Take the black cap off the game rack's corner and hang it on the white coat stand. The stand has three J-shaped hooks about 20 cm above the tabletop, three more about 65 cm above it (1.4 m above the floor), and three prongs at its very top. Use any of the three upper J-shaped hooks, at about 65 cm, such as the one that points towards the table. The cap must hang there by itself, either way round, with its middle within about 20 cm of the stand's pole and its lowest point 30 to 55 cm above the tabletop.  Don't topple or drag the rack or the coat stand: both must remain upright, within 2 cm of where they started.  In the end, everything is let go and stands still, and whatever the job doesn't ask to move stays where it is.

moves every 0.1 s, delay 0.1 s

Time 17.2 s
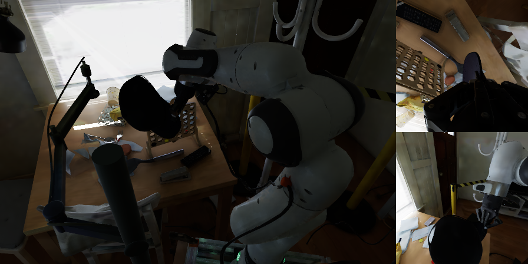C542 R482655447467594500461486409002e553572339

R560444461512514499498
R560446460512514499498
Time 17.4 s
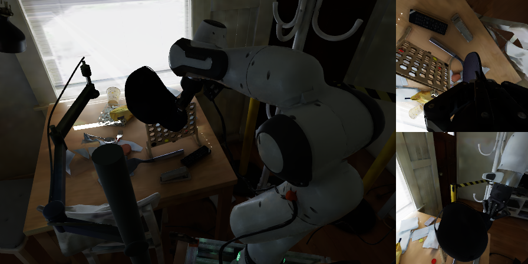C542 R490645444468594508456493411002e555574328

R559449461512514499498
R558451463511513499498
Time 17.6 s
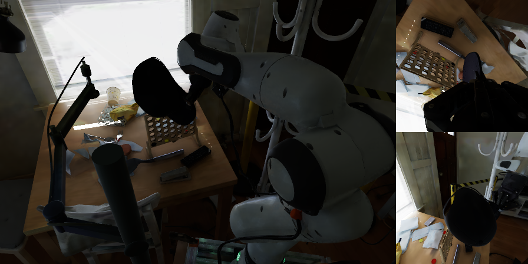C542 R498636441470594516450499413002e558577316

R557453465511513500498
R556453466511513500498
